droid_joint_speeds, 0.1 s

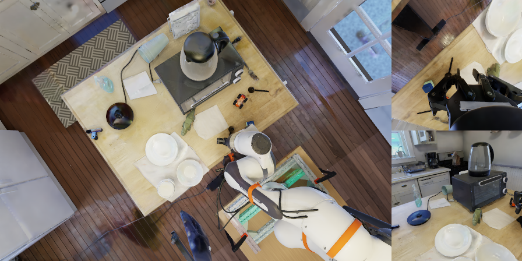R joints -4 -13 8 -163 24 156 26, 392 30 113, 14 14 -98, 67 72 19, 44. Camera 493 142 1126, 3 -3 -100, -62 -78 1

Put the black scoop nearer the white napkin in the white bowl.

[-0.34, 0.37, -0.02, 0.29, -0.76, -0.07, 0.78, 0.41]
